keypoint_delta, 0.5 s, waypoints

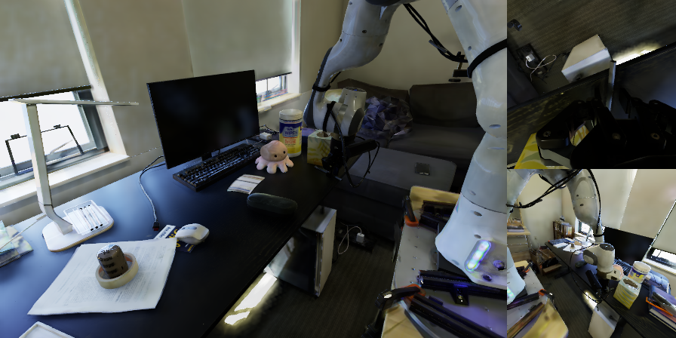R 294 486 929, -9 98 17, -87 0 -49, 34. Camera 499, -2 44 90, 100 5 0

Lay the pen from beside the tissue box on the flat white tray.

R499500501471500484529500517
